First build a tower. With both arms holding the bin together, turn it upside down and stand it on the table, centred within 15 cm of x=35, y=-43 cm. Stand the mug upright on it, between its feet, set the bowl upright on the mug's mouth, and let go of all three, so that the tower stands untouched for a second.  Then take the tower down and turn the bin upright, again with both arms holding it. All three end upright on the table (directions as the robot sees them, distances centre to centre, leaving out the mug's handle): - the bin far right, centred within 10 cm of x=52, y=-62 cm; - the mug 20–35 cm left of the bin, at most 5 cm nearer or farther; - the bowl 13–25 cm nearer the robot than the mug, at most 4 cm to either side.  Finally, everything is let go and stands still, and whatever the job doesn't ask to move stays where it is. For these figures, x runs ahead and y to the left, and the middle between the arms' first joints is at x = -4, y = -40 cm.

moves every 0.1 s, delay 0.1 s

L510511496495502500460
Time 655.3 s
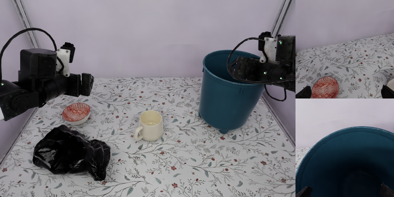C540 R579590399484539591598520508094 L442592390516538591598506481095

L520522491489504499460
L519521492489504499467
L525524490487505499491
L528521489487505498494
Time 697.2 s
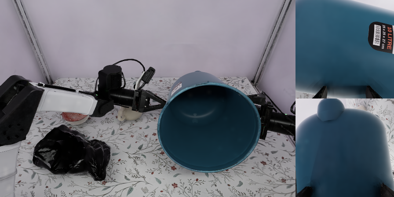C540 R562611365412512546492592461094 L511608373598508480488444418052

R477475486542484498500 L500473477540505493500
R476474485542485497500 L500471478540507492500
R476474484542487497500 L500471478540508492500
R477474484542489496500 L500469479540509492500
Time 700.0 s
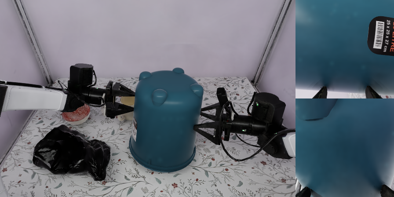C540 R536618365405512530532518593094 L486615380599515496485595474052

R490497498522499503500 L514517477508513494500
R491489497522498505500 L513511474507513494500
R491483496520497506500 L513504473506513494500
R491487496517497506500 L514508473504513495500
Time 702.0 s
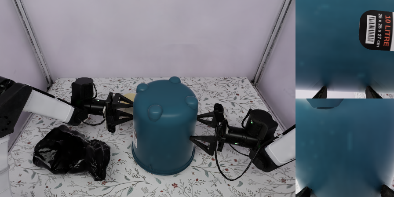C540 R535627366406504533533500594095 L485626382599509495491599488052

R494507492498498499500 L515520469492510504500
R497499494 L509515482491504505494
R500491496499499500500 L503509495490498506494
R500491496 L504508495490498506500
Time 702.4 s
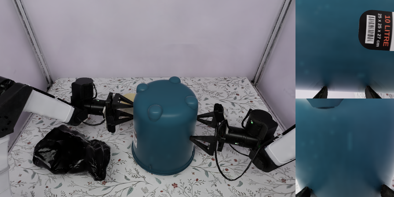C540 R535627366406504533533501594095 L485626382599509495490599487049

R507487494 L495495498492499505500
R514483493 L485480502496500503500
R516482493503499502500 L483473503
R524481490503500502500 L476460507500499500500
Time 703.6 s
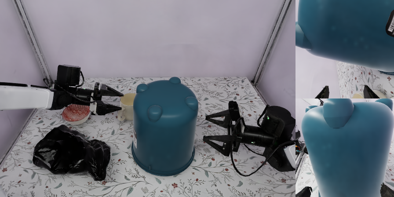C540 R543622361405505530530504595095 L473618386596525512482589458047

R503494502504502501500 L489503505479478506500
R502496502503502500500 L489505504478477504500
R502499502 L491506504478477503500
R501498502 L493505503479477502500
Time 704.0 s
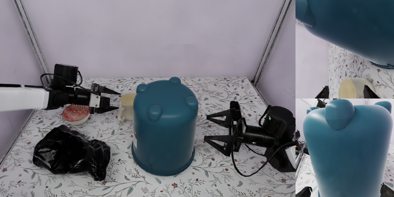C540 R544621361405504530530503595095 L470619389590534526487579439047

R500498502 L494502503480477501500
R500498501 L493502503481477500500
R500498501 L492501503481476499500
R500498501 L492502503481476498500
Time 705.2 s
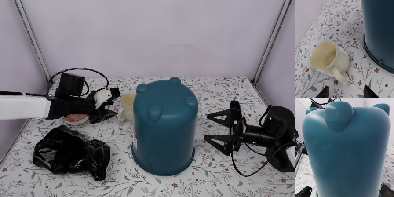C540 R544621361405504531531501595094 L465632392564557551538534414047

L492500505490474490500
L494500506492474489500
L494501508492473488500
L496501509493474488500
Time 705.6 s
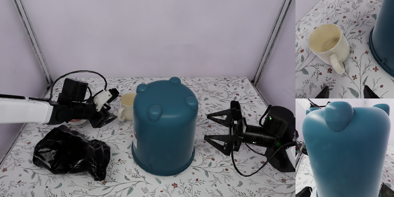C540 R544621361405504531531501595094 L463637392555561557559520422047

L498501510494476489500
L499502510496479490500
L500504510496482491500
L500504510497484492500
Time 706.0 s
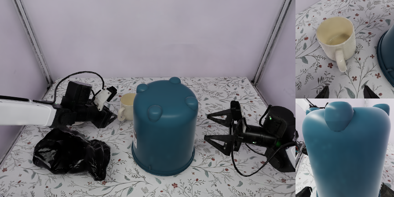C540 R544621361405504531531501595094 L462639393547562563575509435047

L502503510498485492500
L503501510499486493500
L504497509500489493500
L503493508502492495500
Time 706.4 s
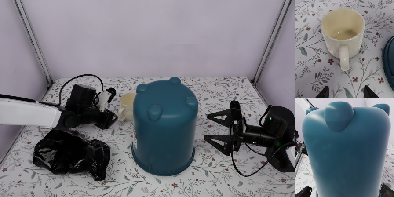C540 R544621361405504531531501595094 L462643395541564565583503444047

L503489508503495495500
L504488508504497496500
L505488507504498497500
L505488507505498497500
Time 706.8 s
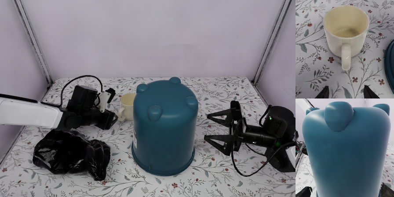C540 R544621361405504531531501595094 L462643395540565565585500448047

L505489507504499497500
L504490506504499498500
L502493504
L501495503
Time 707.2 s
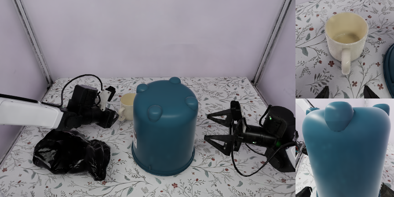C540 R544621361405504531531501595094 L463641396540562568586500449047

L501498501
hold
hold
hold
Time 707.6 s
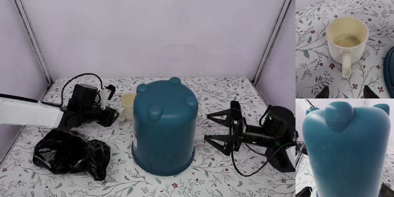C540 R544621361405504531531501595094 L463640397540561569586500449047

hold
L505507507499501500500
L510512513499502500500
L510513513
L509513513
L508509511
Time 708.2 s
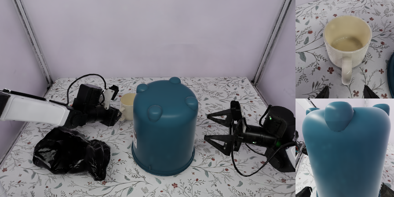C540 R544621361405504531531501595094 L465644400540562568586500449047

L509506513502502499500
L508506511
L507506508
L506504507
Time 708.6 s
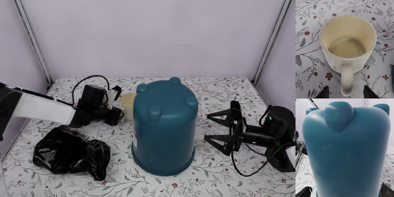C540 R544621361405504531531501595094 L467647404540562568586500449047

L506503507
L506504507
L506505506
L504504504
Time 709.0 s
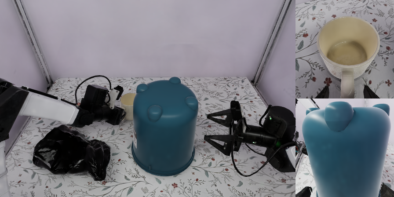C540 R544621361405504531531501595094 L469648406540561568586500449047

L503503502
L502500501
L502499500
hold
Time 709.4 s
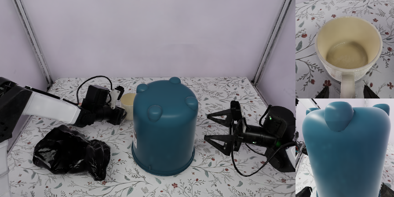C540 R544621361405504531531501595094 L469649407540561568586500449047

hold
hold
L501501499500502500460
L501501499500502500460
L500501499500502501470
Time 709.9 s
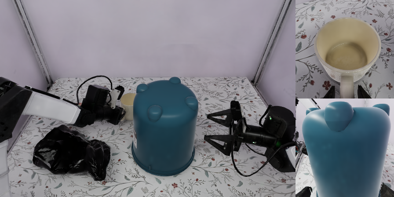C540 R544621361405504531531501595094 L470649407541561568586500449023

L500501500499501500485
L500501500499501500485
L500501500499501500485
hold
hold
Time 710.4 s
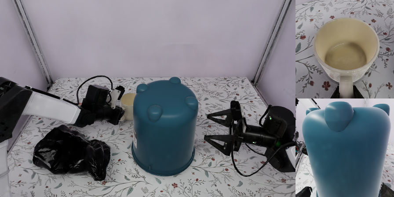C540 R544621361405504531531501595094 L470649407541561568585500448016

hold
hold
hold
hold
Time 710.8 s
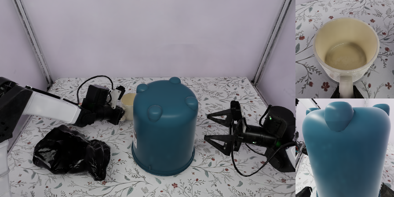C540 R544621361405504531531501595094 L470649407542561567585500447016

L499501499
L499501499
L499501499
L499501499
L499501499
hold
hold
hold
hold
L500502499
L500501499
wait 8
L502484504504499498490
L505467509508499495490
L508445514512499492490
L510423519518499489490
L510424519518499489490
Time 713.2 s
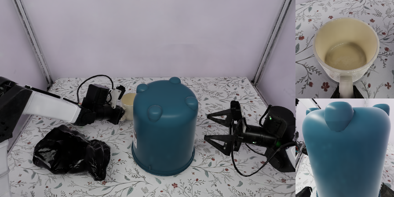C540 R544621361405504531531501595094 L470648407542562567585500447016

L510426518519499489490
L509428520520498488490
L509429521520498488490
L509429522520498488490
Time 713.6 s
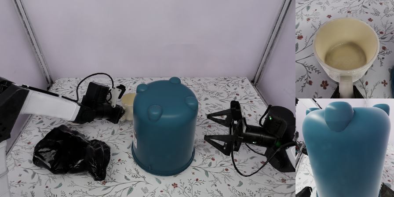C540 R544621361405504531531501595094 L471647406543563565584499446016

L509429522520498488490
L509431521520498489490
L507418517520498489490
L505413513518499489490
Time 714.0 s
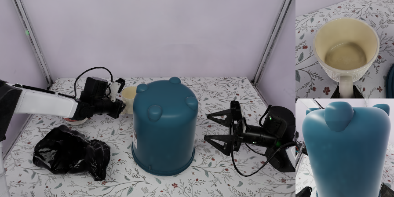C540 R544621361405504531531501595094 L472638408545557569584499446016

L500411505515499491490
L496414498511500493490
L493422490507501495490
L492430486504502497490
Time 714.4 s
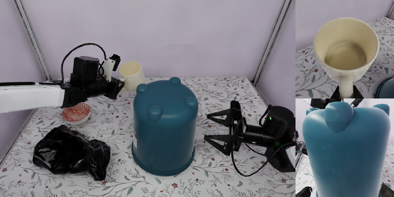C540 R544620361405504531531501595094 L472609409549541576584500446016

L492437484502503498490
L493441483500504499490
L495442481500504500490
L497442479500505501490
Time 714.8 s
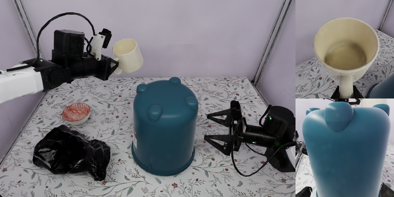C540 R544620361405504531531501595094 L470585403553536577583499444016

L501444475499507502490
L505445471499508502490
L515453464498510503490
L525461458497511504490
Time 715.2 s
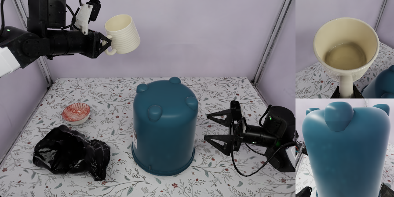C540 R544620361405504531531501595094 L468562395556534576581499441016

L533479458495512505490
L536496465494510506490
L537512476493508507490
L530525493493504508490
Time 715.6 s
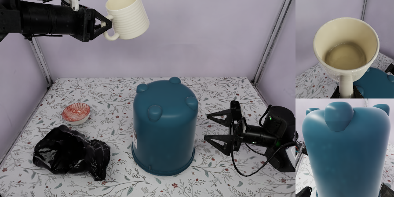C540 R544620361405504531531501595094 L475544377566532568572499430016

L534529497493502507490
L537526496494502506490
L543520491496503505490
L539514495498503503490
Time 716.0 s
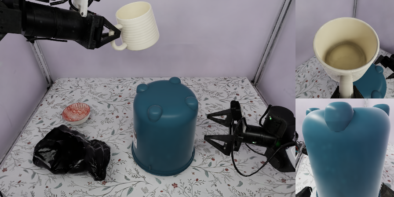C540 R544620361405504531531501595094 L481548369568540562568499426016

L539520497497502504490
L540528500496501506490
L541533502496500507490
L539543505494500509490
